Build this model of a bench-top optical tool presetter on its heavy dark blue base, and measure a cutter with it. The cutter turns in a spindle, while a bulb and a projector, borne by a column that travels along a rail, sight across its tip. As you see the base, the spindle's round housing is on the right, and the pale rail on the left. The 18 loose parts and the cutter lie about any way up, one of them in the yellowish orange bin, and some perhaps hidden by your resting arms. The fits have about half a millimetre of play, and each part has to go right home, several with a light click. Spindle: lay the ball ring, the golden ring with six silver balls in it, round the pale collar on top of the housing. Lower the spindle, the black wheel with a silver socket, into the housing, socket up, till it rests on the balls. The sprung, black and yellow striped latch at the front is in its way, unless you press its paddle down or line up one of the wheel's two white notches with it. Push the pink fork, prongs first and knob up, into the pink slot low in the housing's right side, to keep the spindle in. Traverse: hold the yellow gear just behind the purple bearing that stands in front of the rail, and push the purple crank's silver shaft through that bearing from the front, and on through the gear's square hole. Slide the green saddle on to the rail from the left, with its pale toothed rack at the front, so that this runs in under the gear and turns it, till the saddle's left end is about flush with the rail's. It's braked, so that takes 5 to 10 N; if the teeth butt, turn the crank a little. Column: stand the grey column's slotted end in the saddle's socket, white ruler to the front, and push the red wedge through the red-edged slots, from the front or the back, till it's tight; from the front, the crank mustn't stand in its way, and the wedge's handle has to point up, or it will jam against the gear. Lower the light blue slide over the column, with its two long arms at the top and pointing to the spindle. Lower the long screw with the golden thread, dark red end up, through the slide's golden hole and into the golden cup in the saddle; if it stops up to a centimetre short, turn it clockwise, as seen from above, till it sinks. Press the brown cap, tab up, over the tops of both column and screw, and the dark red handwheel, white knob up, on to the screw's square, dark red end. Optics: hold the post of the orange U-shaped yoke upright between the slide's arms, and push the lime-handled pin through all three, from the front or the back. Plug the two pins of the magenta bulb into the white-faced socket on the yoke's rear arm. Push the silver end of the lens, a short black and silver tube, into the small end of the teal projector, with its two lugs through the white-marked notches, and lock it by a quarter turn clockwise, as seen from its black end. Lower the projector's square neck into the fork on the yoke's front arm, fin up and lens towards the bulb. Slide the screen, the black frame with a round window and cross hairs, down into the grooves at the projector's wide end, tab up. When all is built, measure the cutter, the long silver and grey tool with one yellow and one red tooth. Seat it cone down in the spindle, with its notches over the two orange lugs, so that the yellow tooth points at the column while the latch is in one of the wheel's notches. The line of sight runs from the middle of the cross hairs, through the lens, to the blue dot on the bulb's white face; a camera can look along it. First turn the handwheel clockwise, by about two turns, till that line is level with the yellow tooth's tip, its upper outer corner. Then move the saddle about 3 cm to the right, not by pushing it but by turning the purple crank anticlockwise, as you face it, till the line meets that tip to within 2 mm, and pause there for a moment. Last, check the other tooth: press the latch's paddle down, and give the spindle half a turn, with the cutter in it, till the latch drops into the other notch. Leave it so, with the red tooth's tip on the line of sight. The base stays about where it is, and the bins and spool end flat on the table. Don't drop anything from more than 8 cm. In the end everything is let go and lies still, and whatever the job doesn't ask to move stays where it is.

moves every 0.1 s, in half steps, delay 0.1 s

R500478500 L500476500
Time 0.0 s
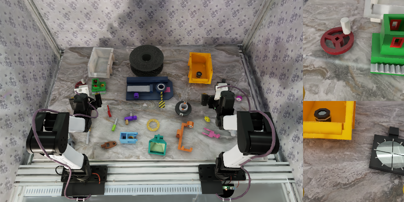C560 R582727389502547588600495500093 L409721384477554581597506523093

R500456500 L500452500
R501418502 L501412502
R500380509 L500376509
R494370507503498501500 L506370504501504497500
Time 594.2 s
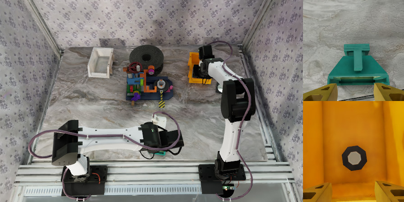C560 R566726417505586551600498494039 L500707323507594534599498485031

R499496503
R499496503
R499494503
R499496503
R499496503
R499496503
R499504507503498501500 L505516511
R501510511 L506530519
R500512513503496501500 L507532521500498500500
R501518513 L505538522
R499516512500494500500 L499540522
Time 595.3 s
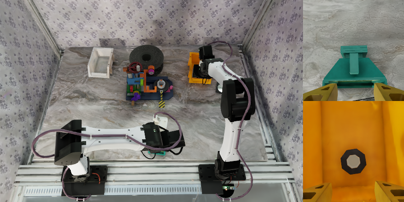C560 R567727418505586552600498494039 L502709324507594534599498485031

R497512512503494501500 L497540521
R494506511503494501500 L496534515
R494506511503494501500 L498530514
R496508511503492501500 L495530513
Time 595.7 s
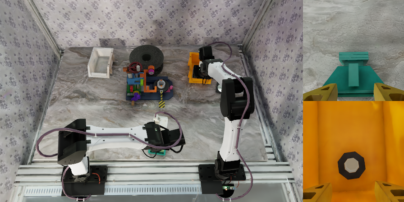C560 R567729419505585552600498494039 L502713326507594535599498486031

R497512512503492501500 L493532514
R497512512501492502500 L493534514
R497512512502494504500 L495534513
R493508510502494504500 L494528511
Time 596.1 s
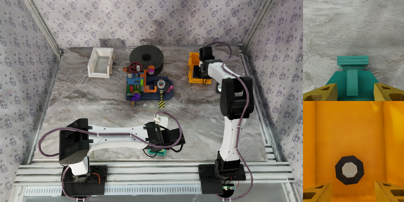C560 R568730420505585552600497496039 L502715327507593535599498486031

R493504508502494504500 L493522508
R492502506502494504500 L492518506
R491502504502494504500 L492518506
R493502503 L489518505
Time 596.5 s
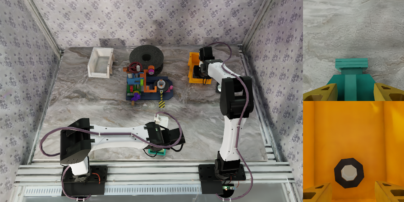C560 R568730421505585552600497496039 L503716327507593535599498486031

R493502503 L489518505
R495504502 L491514504
R496504500 L499506503
R496504500
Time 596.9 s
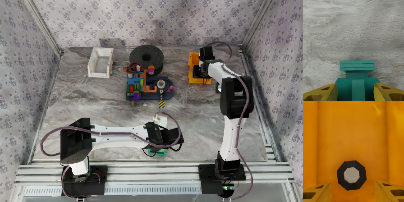C560 R567730422502585553600498498039 L501718328506593535599499486031

R497504499
hold
L498502496
L498502496
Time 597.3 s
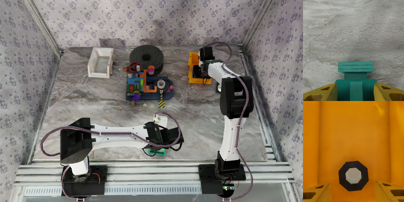C560 R567731422502585553600499499039 L502718328507594535599499485031

hold
hold
hold
L500500500500500500484
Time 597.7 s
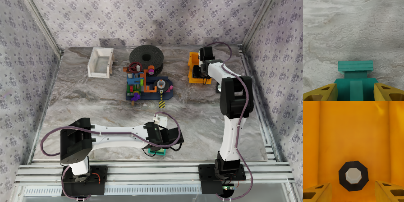C560 R567731422502585553600499499039 L501718328507594534599498485031

L498500501500500500484
L498500501500500500492
hold
hold
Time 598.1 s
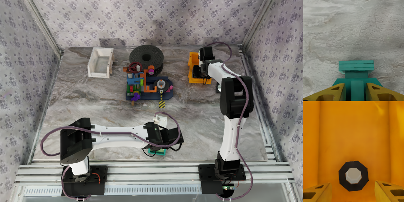C560 R567731422502585553600499499039 L501718328506594534599499485016

hold
L500498500500500500484
L500498500500500500484
L500498500500500500491
L500498500500500500491
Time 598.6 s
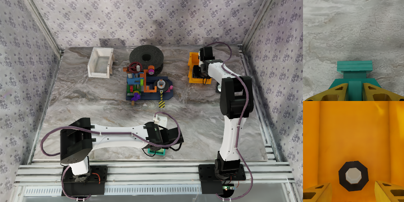C560 R567731422502585553600499499039 L501718328506594534599499485009

L500498500500500500491
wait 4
R501508502
R501516506499498498500
R501518508
R501516511
R500510513503496497500
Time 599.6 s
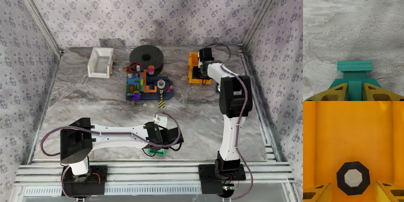C560 R567734422502585552600498499039 L501718328506594534599499485009

R499508512
R501510511
R502512510500496496500
R501508506
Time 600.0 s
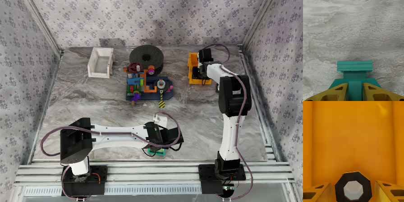C560 R567736424502585553600498500039 L501718328506594534599499485009

R500504504
R502498504
R503496503
R503496503
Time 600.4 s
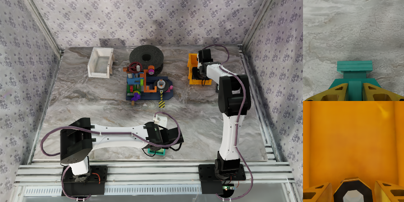C560 R567737424502585553600497501039 L501718328506594534599499485010

R503496503
R503496503
R503496501
R502496499
R502496499
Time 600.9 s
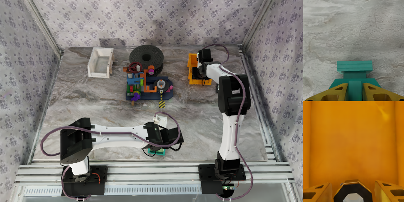C560 R567736424502584554600497501039 L501718328506594534599499485010

hold
hold
R502502495
R502502495
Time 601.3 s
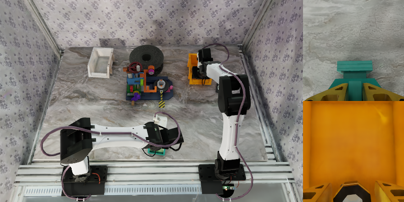C560 R567736425503584554600496501039 L501718328506594534599499485010

hold
hold
hold
hold
